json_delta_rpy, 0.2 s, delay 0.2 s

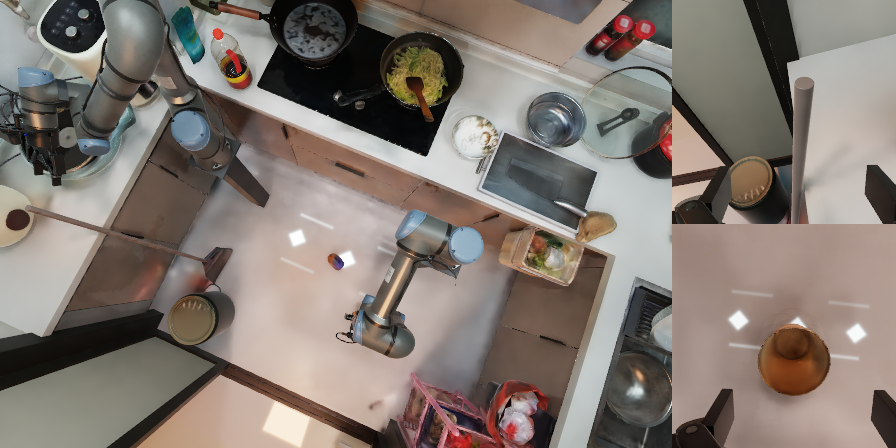R -428 -358 147, 0 0 -100, -10 99 0, 88. L -335 788 1072, -84 -7 -54, 6 97 -23, 87. Camera -243 -147 2030, 14 6 -99, 40 -92 0

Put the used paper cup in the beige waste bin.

{"right": {"position": {"x": -0.2, "y": -0.2, "z": -0.3}}, "left": {"grip": 1.00}}
